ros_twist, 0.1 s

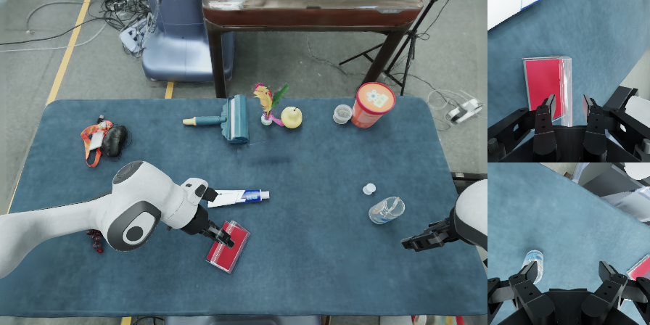R 335 -416 236, -2 22 -97, -38 90 21, 85. L 359 25 76, -31 -56 -77, -38 -67 64, 38. Camera 239 -27 856, 41 -1 -91, -2 -100 0

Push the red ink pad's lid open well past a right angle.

right_twist: {linear: {x: 0.000, y: 0.000, z: 0.000}, angular: {x: 0.00, y: 0.00, z: 0.00}}
right_gripper: {position: 0.085}
left_twist: {linear: {x: -0.049, y: -0.081, z: 0.019}, angular: {x: -0.04, y: 0.04, z: 0.00}}
left_gripper: {position: 0.079}
